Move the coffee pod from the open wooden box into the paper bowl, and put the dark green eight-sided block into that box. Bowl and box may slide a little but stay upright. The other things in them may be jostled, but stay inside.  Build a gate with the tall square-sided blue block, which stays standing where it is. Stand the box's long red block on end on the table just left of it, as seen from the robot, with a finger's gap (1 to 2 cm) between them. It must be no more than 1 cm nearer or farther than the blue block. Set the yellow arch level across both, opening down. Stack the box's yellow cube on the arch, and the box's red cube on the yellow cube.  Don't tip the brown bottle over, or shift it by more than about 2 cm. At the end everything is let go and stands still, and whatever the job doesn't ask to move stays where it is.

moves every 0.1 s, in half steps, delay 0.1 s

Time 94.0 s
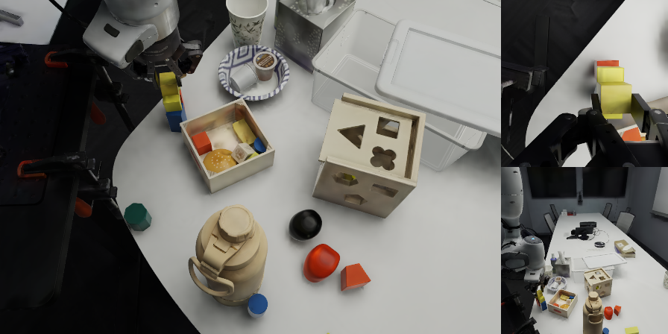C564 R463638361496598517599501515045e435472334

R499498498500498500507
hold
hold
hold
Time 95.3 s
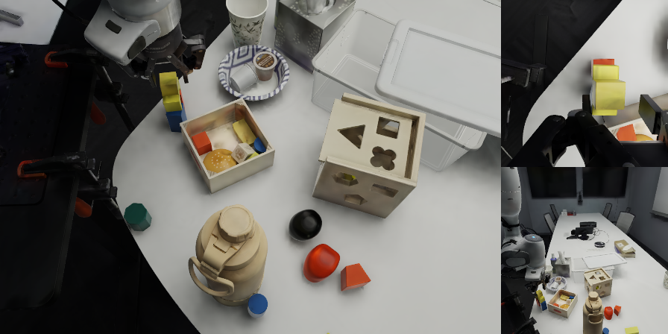C564 R465635361497599517598500517053e431469335

R509466477497448500500
R524484463498418501485
R539496456498396501485
R550512460501380504487
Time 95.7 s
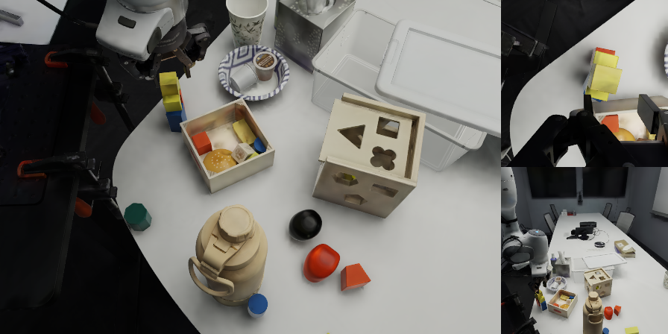C564 R468631357492599514587500550040e426466336

R555524463505372506500
R553540470508368509500
R550552475513368512500
R544564478516368515500
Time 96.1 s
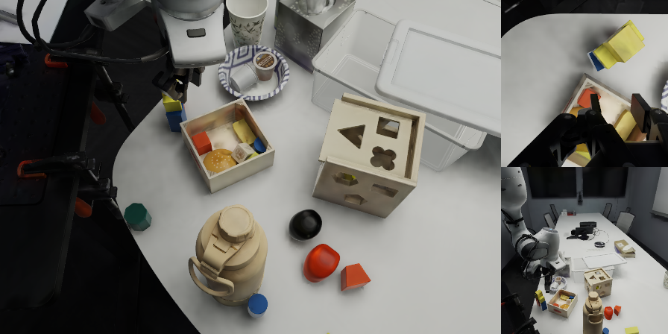C564 R475632350483598507538499593037e430469333

R542572475520370517500
R535572473520384517500
R529570472522398516500
R523564480517424514500
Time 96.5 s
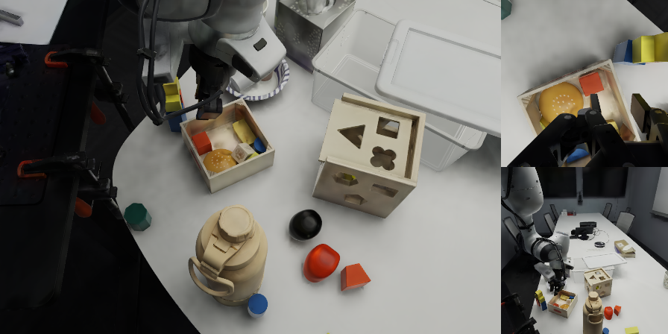C564 R480639345473596502478492597037e439476329

R516556488513444509500
R510552499508468506500
R504550505504482505500
R502538506503490503500
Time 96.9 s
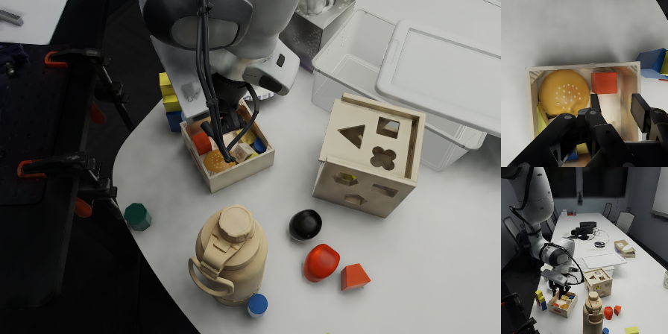C564 R481645343470595501458486590037e444482326

R504528505501494502500
R505520503
R505516503
R505514503
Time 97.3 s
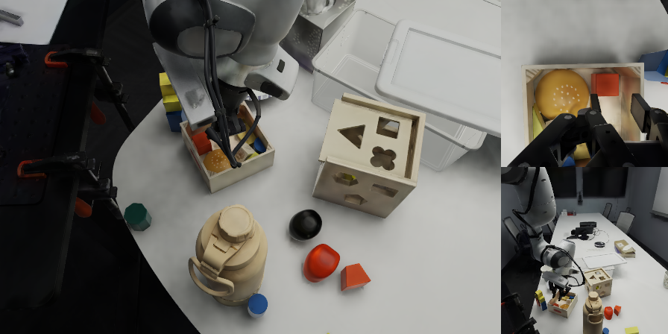C564 R481647344469595501457485589037e446484325

R504514505
R503512503
R503510503
R503506503
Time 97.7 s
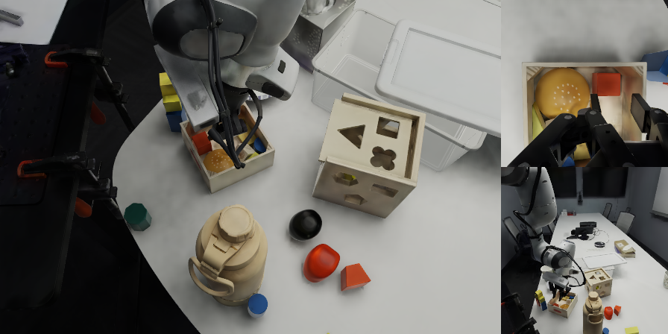C564 R481649344468595500455485588037e447485325

R503502503
hold
hold
hold
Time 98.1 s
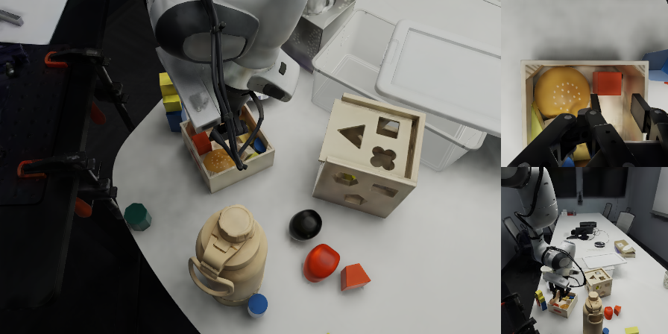C564 R481649344469595501455485588037e447486325

hold
R496508501501502502500
R491518502
R486532502
R484542500
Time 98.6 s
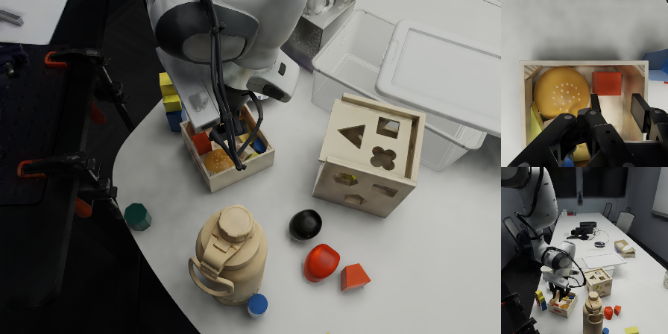C564 R481650344468595501456484588037e448487324

R486544499
R489542499
R492536499
R494532500
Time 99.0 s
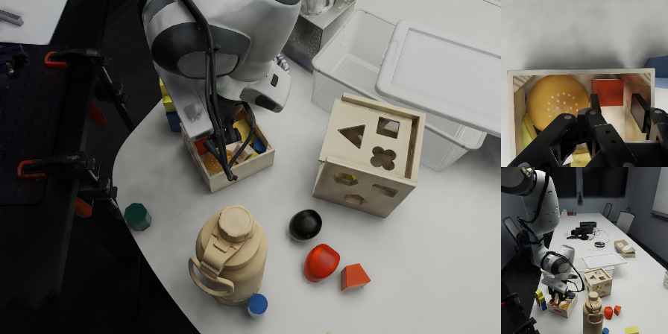C564 R478656344468595502456483588037e450490323

R496528501
R496524501
R498518501
R498512501
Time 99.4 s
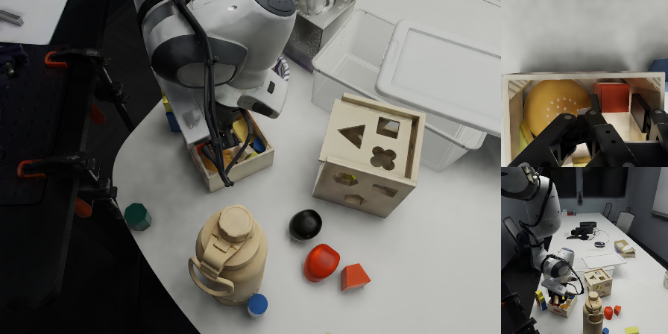C564 R478659344468595502456483588037e452493323

R500508500
R500506500
R500504500
R500504500
hold
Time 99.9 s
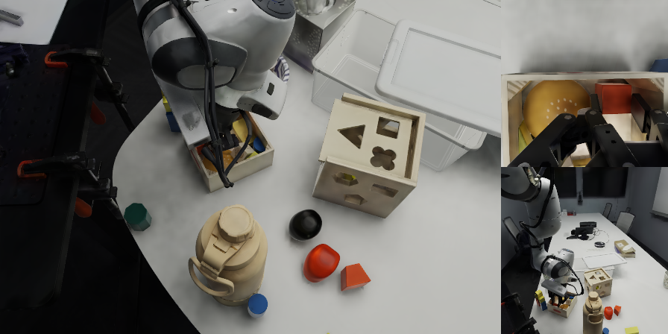C564 R477659344468595502456483588037e453493324

hold
hold
hold
hold
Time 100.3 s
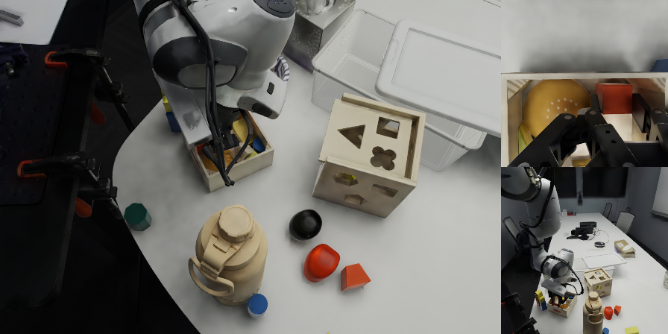C564 R478660344468595501456484588037e453493325

hold
R500502500
R500504500
R500504500503502500462
R500502500503502500462
R500502500503502500465
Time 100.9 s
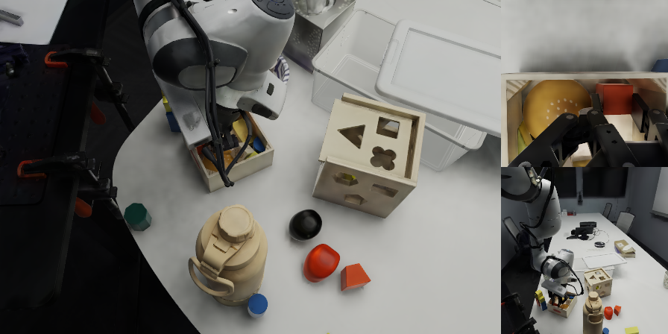C564 R477660344468595501456484588031e453494324

R500500500502502499468
R500500500502502499468
R500500500503502500468
hold
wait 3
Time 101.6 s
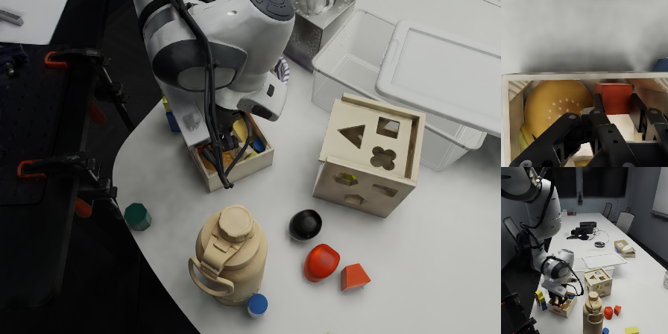C564 R478660344468595502457484589031e453494324

R497486503
R497472503
R496446501
R494422500
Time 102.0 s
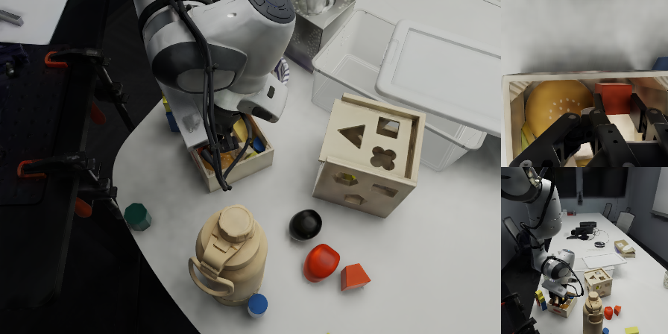C564 R478660344469595504458483589031e452492323

R490398495
R485384489497494503490
R477382491495496504490
R469386492495498504490
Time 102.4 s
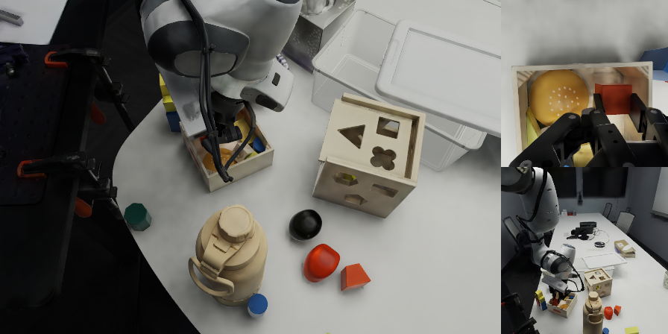C564 R480649345470595505459482590031e446486322

R453374506495510504490
R441362517495518504490
R426366543495528504490
R415374560494534505490
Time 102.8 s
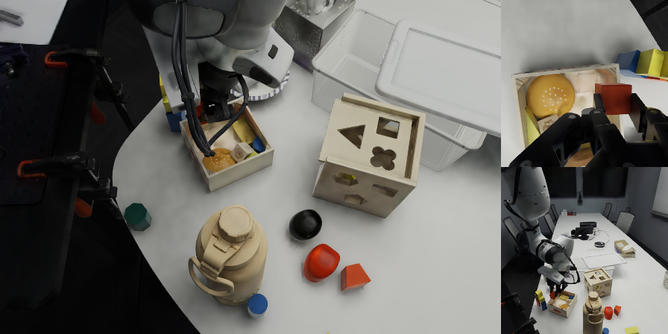C564 R477635349470595509468481593031e436475325

R413412570493532504490
R415446573491528505490
R431478552491518505490
R451500532491512502490
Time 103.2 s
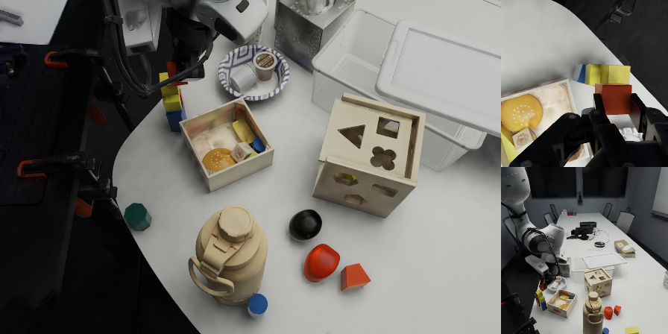C564 R468626361470594513482481597031e427467330

R469514513494506500490
R480520504494504500490
R486524502
R489526499
